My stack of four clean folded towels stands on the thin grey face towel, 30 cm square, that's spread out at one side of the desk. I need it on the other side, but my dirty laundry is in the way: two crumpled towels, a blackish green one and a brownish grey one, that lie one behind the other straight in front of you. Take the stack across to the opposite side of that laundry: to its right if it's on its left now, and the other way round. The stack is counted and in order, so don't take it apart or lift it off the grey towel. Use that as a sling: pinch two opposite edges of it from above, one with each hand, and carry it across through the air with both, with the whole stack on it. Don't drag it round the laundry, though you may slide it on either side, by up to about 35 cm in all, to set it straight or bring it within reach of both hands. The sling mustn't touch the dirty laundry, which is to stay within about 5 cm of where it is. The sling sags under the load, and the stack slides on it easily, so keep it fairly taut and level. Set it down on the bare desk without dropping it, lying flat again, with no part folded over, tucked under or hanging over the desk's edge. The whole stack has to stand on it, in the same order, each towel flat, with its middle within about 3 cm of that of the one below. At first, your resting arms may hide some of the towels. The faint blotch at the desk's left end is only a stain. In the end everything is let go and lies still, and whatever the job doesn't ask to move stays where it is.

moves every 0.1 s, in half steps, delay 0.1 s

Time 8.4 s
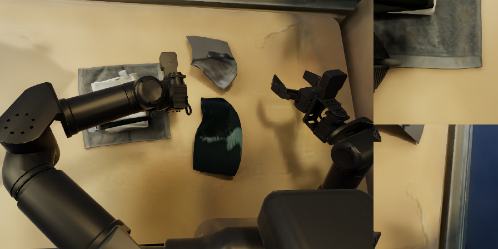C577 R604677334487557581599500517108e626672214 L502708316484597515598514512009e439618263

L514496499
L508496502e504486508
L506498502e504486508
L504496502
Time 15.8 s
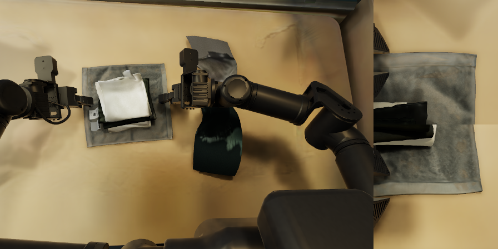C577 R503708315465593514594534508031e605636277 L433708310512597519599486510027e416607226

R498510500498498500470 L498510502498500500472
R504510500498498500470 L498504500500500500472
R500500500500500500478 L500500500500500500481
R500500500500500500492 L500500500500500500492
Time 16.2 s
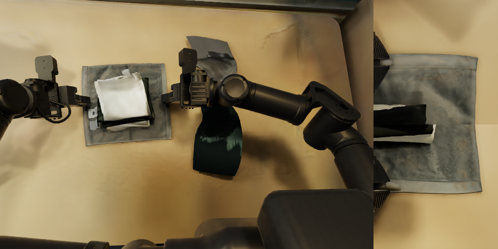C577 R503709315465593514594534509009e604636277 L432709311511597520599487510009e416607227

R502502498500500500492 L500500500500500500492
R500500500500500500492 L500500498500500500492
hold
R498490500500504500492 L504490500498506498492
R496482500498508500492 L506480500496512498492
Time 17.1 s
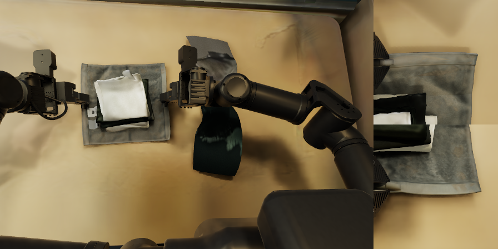C577 R502702314466593514594533505009e604635277 L433701311512598518599487505009e416606227

R500456508 L500460502
R505482510 L496486502
R506498508 L496498498
R504498506 L496498498
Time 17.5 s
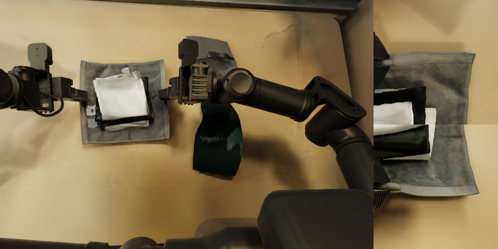C577 R501695314465593514594534506009e604633278 L434695311513597518599486505009e416605227

R504498506 L496498498
R504498506 L496498498
R502498506
R502498504
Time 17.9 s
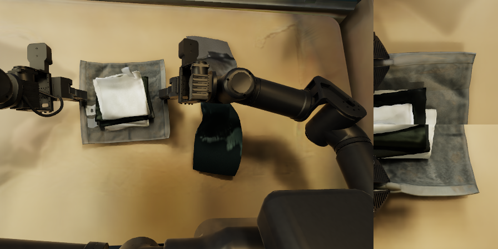C577 R501695315466593514594534505009e604633279 L433695311513597518599486505009e416605227

hold
hold
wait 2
R504472500 L502472500
R506442500 L506444500500500498491
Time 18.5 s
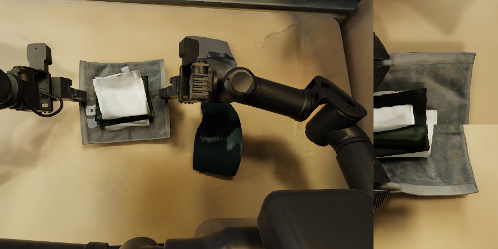C577 R502694315466593514594533505009e604632279 L433694311512598518599486505009e416605226

R508426504 L508428506
R510428503 L508430506
R518432501502500498492 L516432507502500498491
R522432501e523450519 L522434507
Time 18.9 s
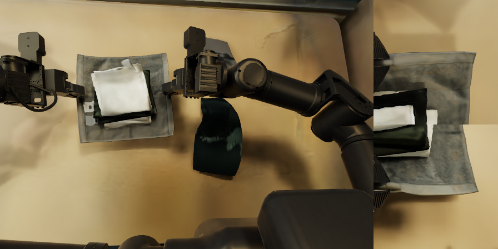C577 R504683315466593514594533505009e606629280 L435682311513598517599485505009e416603226

R530436500e533444518 L530438506502500498492
R540440504504500498492 L536440508502500496491
R550452499 L546450506
R552458497500500498492 L554458505502502498491
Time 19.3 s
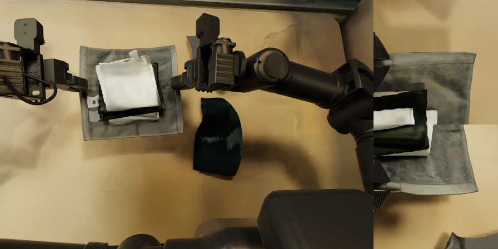C577 R512669315468594515595532504009e613619283 L443668311516597518598483505009e416601227

R560468497500500496492e556456501 L562470503
R562472497e560452499 L566476503500502498491
R570482500 L570484504
R572492498502500498492 L572490502500502496492
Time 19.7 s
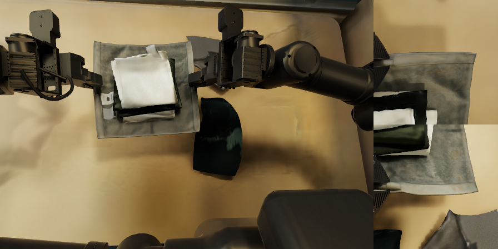C577 R524662315470594515595530504009e624613283 L455662312518597518598481505009e416601228

R566496495 L570494500
R566500495500500496492 L568500498
R570502494e559480479 L574502498500502498492
R566504495e557478477 L570504498
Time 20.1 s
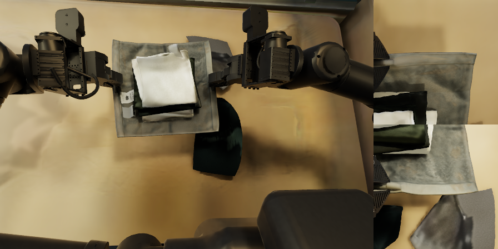C577 R538661315471594516596528503009e636611279 L469660312520596518598479504009e417600230

R570502496500500498492 L570502498500502498492
R572504494 L574502498
R566502495500500498492 L570502498500502498492
R566502495 L570504498500502496492e509508528
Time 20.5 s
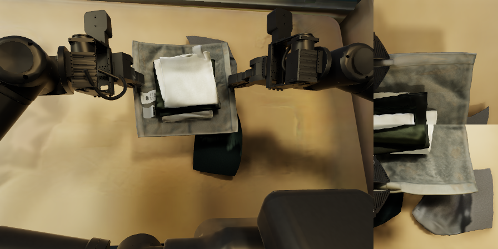C577 R552661315473595517596527503009e648608273 L483660312521596519597478503009e418599234

R568502492498500498492 L574504498e512510531
R566504495 L572502498
R564504495500500498492 L572500498500502498492
R570504494 L574500498500502496492
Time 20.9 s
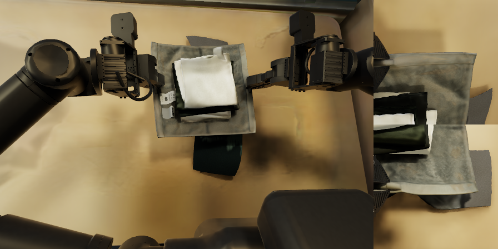C577 R566661314474595517597526502009e657606266 L497661312523596518597476503009e421600240

R566504495498500498492 L570500496
R566504495498500496492 L570500498
R568502496 L574502498500502496492
R566500497 L570500498
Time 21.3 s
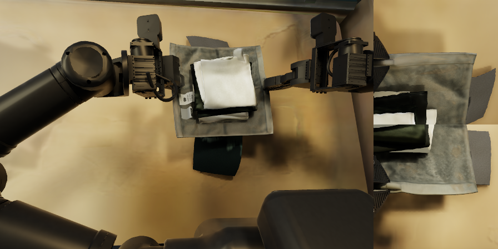C577 R580661314476596516597524502009e665605259 L511661312525595518597474502009e425599248

R566502497500502498492 L568500498e528514543
R568502496 L574500498500502498492e532518546
R566502497 L574502498
R568502498500502498492 L570500500500502496492
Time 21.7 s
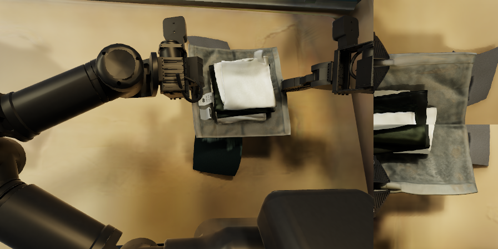C577 R592661313477596517597523502009e670603251 L523661312526595518596473501009e430601255

R570502498 L574500498
R566502499 L570500498
R568500498500500498492 L568500500500500496492e542522540
R570500498500500496492 L572500500e546528540
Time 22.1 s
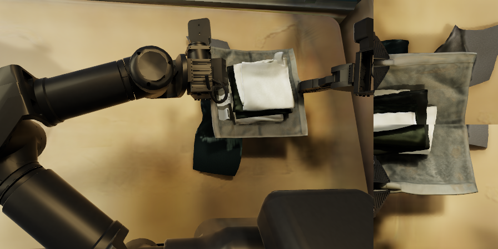C577 R608662313479596517598521501009e675602243 L539661312528594518596471500009e439602265

R566502499 L570502500
R566502499 L570500500498500496492
R572502500500502498492 L572500502
R568502498 L568500502500500496492
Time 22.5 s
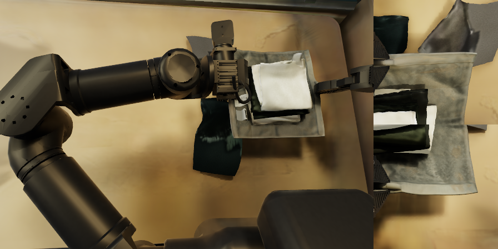C577 R620662312480597517598520501009e677601238 L551661312530594518595470500009e447605271

R566506499500502498492 L568504500e553526527
R570508498 L570510500500500496492e557532527
R566510497498500498492 L572510498
R564520499498502496492 L566518501
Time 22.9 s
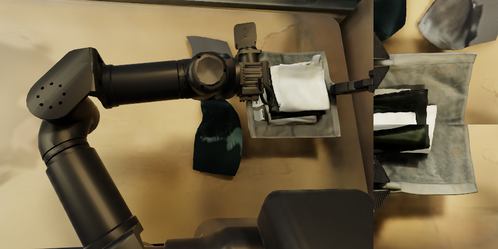C577 R634662312482597517598519500009e679600234 L565661312532593518595468499009e458608277

R562530499 L566528501500500496492
R560532495 L560534497
R552542495500500498492 L552544497498500498492e544538508
R546554496500500496492 L548554500498502496492e542544504
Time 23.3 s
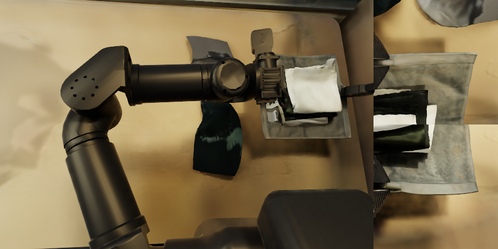C577 R647667312483597517599517499009e679599232 L578666313534592518594466499009e469611281

R540556492 L544558496
R532562494 L534562496
R526570495498502498492 L528570497
R520570493 L520570495498500498492
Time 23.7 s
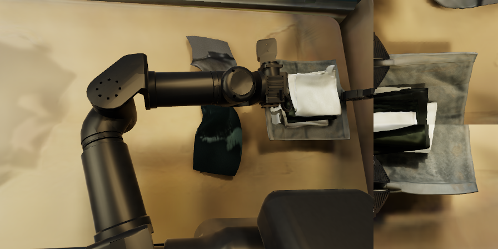C577 R656677313485597518599515500009e680600230 L587676313536592518593464498009e476618282

R512572491 L516570493
R508576492 L510574495
R505574490 L510574493e511548487
R502564492 L504564494e507544486
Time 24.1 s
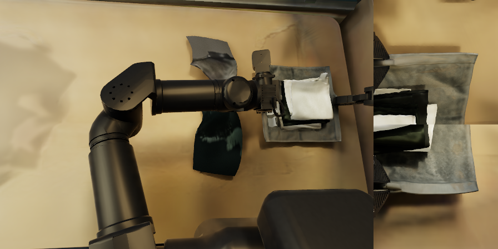C577 R659691313486597518599515498009e680602229 L590689313537591518593463498009e479624281

R498552492 L504550492
R498536494 L502530496
R500530494 L500528496
R500528496 L500526498
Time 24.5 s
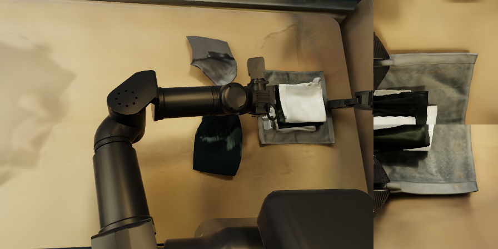C577 R660700312486597518599514498009e679604230 L590699313536592517593463498009e481630279

R498528494 L500526496
R496524494 L502520494
R496522494 L504518494
R496520494 L504518494
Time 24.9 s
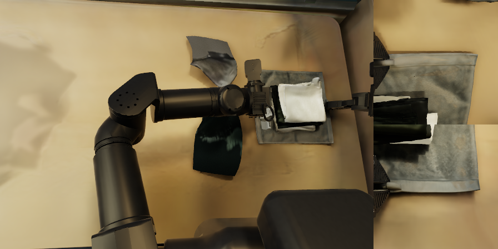C577 R661705312487597518599514498009e679605231 L589704313536592517593464498009e481632278

R496520494 L504518494e500518492
R496520496 L502518494e500518492
R496516496 L502512492
R496508496 L504506494
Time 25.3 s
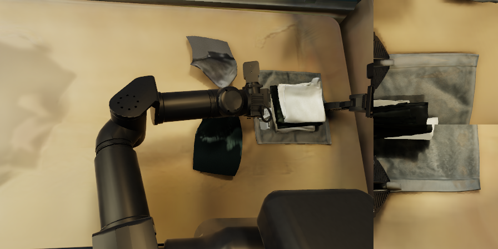C577 R661707312486597518599514498009e679605231 L589706313536592518593463498009e481634277

R496506496 L504504494
R496504498 L504504494
R496504498 L502504494
R496504496 L502504494
R498504496 L504502496
R498504498 L502502496
R498502498 L502500496
R498502498
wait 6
R498500498500500498520 L500500500500500498520
